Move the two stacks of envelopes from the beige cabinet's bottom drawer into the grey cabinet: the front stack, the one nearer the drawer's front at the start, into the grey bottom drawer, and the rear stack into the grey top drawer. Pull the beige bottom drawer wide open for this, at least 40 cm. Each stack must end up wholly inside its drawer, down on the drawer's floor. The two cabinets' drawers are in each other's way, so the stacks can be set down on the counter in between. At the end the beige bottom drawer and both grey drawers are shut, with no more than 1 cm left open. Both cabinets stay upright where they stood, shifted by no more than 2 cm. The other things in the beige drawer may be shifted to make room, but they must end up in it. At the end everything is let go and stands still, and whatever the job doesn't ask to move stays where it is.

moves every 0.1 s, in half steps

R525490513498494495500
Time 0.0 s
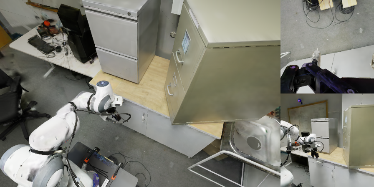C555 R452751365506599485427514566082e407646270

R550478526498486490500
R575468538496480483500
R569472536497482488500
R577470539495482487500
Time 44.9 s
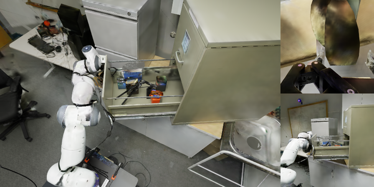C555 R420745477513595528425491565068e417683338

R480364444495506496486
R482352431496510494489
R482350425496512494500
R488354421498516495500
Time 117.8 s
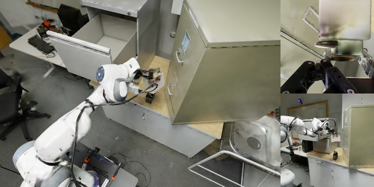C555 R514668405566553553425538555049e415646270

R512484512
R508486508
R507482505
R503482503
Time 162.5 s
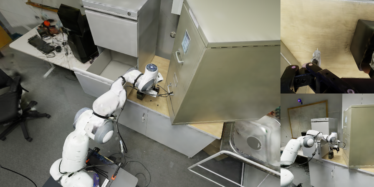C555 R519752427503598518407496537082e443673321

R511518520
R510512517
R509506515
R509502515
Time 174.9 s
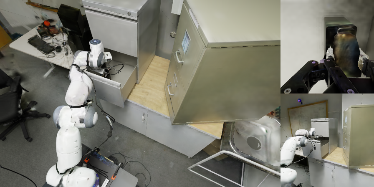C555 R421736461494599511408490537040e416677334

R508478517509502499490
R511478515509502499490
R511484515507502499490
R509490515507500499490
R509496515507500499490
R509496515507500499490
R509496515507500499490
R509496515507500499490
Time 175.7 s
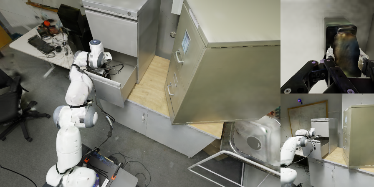C555 R421737462494599512408490538040e416677334

R511496515507500499490
R511496511
R512494507
R512494503
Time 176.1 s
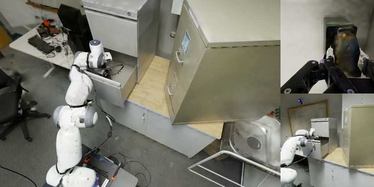C555 R421737463494599514408489538040e416677334

R510494502
R511494500
R509494499
R507494499
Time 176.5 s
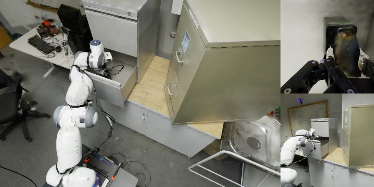C555 R421737464494599515408489538040e417677334

R505494498
R505494498
R505494498
R503494497
R501494498
R498494499
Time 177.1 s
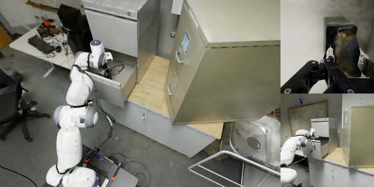C555 R422737464494599515408489538040e417677334

R496494498
R496494498
R496494498
R496494498499500502520
R496494498499500502520
R496494498499500502520
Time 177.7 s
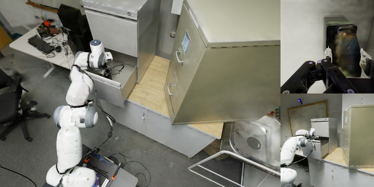C555 R422736464494599515408489538051e417677334

R497496497499500502513
R498504495
R499506493
R498506495
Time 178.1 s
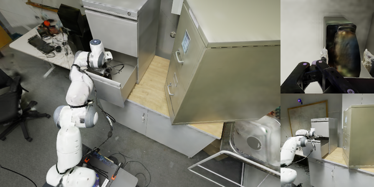C555 R422736464494599515408489538060e417677334

R497506497
R496504498
R496504498
R498504499
R498504499
R497484497502500501500
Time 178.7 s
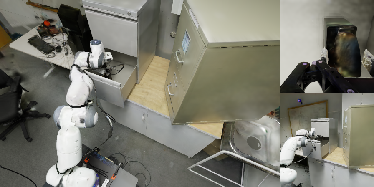C555 R422736463494599514408489538060e417677334

R494464493504500500500
R492436488508500497500
R492414483510502496500
R489390474513502495500
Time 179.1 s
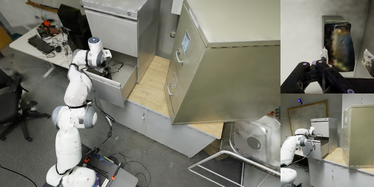C555 R421728463494598518408488537060e416674331

R488376467514504493500
R488366462515504491500
R488364458515506489500
R488364456516508487500
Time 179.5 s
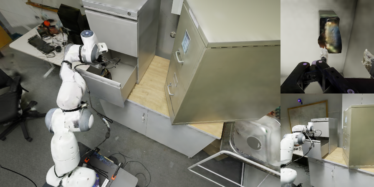C555 R419708460496596527407486535060e415666324

R490366457516508487500
R497410466509508489500
R501452477504508491500
R507490488501508492500
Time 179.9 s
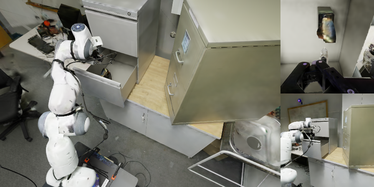C555 R417693455498595533407486534060e414661317

R508506497499508493500
R507508499501508494500
R506502501501508494500
R504498502502506494500
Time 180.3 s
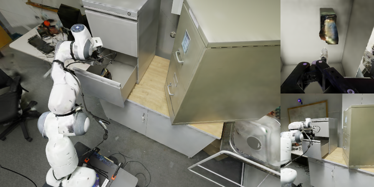C555 R418694455500595531408488536060e414661317

R504496502
R504494502
R504496502
R504498502
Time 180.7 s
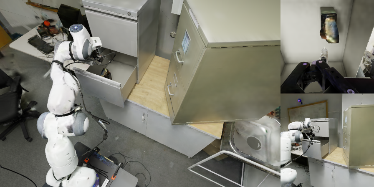C555 R418694455502595532408489537060e413660317

hold
hold
hold
hold
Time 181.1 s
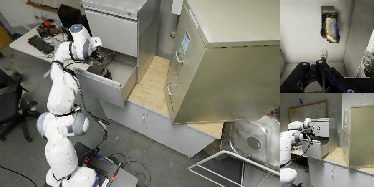C555 R418694455502595533408489538060e413660316

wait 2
R511474463506490502500
R522448427511480505500
R528440403515474506500
R529440386514470508500
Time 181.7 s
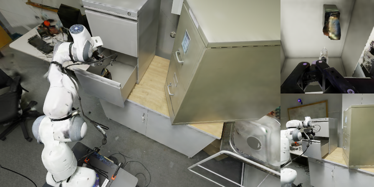C555 R422687449500593538406487531060e414655307

R523452384514470508500
R511476413510478507500
R507488418511478505500
R504492419514476504500
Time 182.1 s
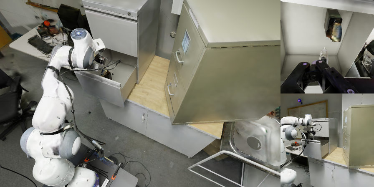C555 R425681436495590543403484521060e413649291

R508490410518474503500
R507492427514480504500
R509496419515480500500
R506504415518478499500
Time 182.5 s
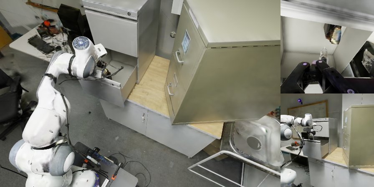C555 R428679425491587548402483511060e412646277

R507508407520476498500
R504508425518482499500
R502516425519484497500
R500526424521484496500
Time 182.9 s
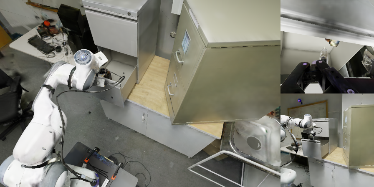C555 R430681414489583554401485503060e410646263

R500536418523482492500
R500528435518484494500
R500534435520486493500
R501540437523486492500
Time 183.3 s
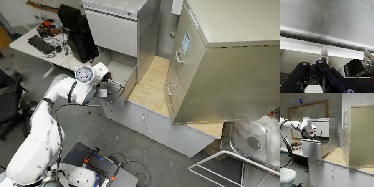C555 R432687404489579561401488497060e408648249

R502552434525484491500
R498538449520486493500
R503544458518488493500
R507552468520488493500
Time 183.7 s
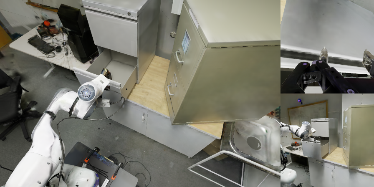C555 R434696396489574567401493492060e408651239

R510558476521488492500
R514564488518490493500
R515562500517492492500
R512550512514492493500
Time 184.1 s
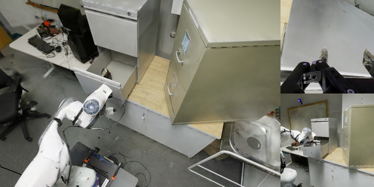C555 R437707393490569572401497489060e411653235

R512540518511494494500
R514518532506494496500
R518502545503496497500
R518490549
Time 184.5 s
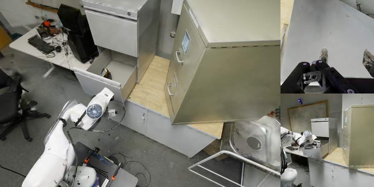C555 R438713394489568573401498487060e414652237

R519484552
R519480552
R519480552
R517480551
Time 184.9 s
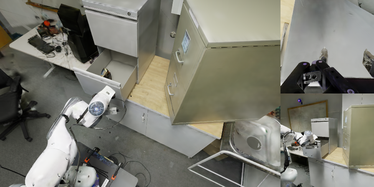C555 R439713398489568573401498487060e416651241

R518480549
R517482551
R517482551
R520482556503496497500
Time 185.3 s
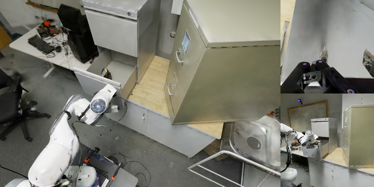C555 R441713401489568573401498487060e417650245

R522482560503498497500
R529482575
R535482591
R543482612504498495500
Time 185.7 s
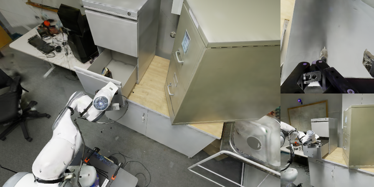C555 R443713406488567573401497487060e419648251

R552482629504498495500
R556482639503498493500
R547484618503498493500
R547484620501498492500
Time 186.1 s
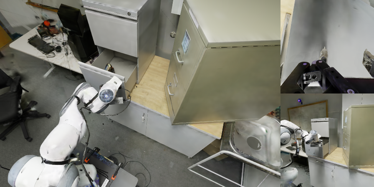C555 R448713418489567574401497488060e420647263

R549484621502496494500
R550482628502496494500
R543482608502496494500
R545484615503496493500
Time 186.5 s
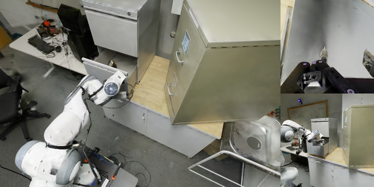C555 R452713428488567573401497488060e419646276

R547484620503496493500
R550484628502496494500
R542484609502496494500
R546484617503496493500
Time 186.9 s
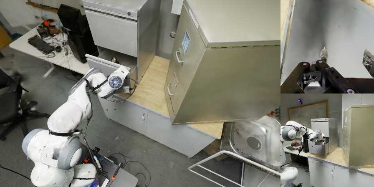C555 R456713439489567573401497488060e417648288

R546484622503496493500
R551484630504496495500
R542484611505496493500
R546484617505496493500
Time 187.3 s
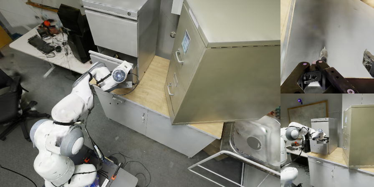C555 R461713449489568573401497488060e416651299

R546486622505496493500
R538484603506494496500
R536486600506496496500
R533486595505496498500
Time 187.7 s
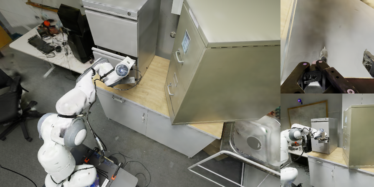C555 R465713458490568572401499488060e416656309

R528486586505496498500
R526486581506496501500
R523486573506498501500
R519486567506498501500
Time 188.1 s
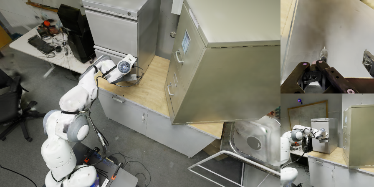C555 R468713464490569572401500487060e417659315

R515486561506498501500
R513486556506498502500
R506476522506498502500
R500464489506498502500
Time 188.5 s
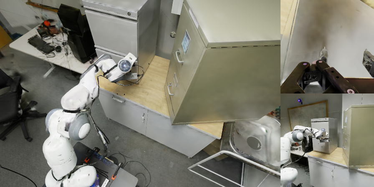C555 R469713466491568572401501487060e417661316

R497462477506498502500
R496440448505496504523
R497428425503496503523
R499416406502494501519
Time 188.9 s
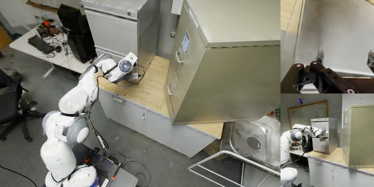C555 R472705460492566574401501488077e418657310

R496410396499494502510
R486436420498494504500
R478466449498494506500
R473492476497494503500
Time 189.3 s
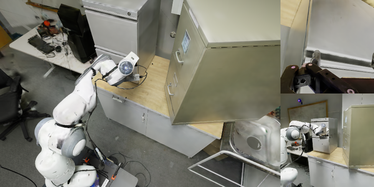C555 R473694449491565575401500488082e419651299

R476506494495494502500
R478506501496494500500
R483500504
R487498505
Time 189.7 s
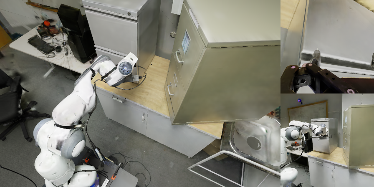C555 R471696448490566574401500487082e419651298

R492496503
R496494505
R498492504
R500492504
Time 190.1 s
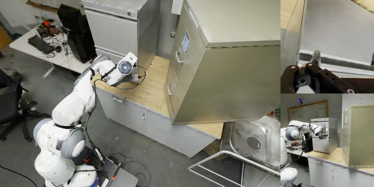C555 R470695448489567574401500486082e419651298

R503496503
R504500502
R504502502
R504502502
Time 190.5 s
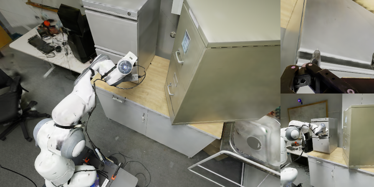C555 R470695448489566574401500485082e419651298

R504502502
R504502502
hold
hold
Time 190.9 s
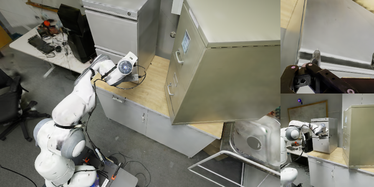C555 R470695448489566574401499486082e419651298

hold
hold
hold
hold
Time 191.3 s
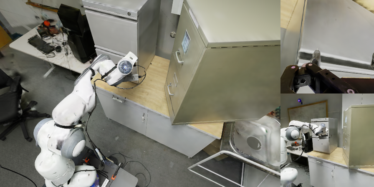C555 R470695448489567574401500486082e419651298

hold
hold
hold
hold
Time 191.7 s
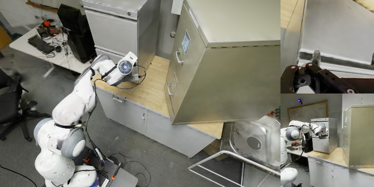C555 R470695449489567574401500486082e419651298

hold
hold
hold
hold
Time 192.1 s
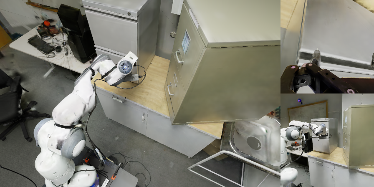C555 R470695449489567574401500486082e419651298

done
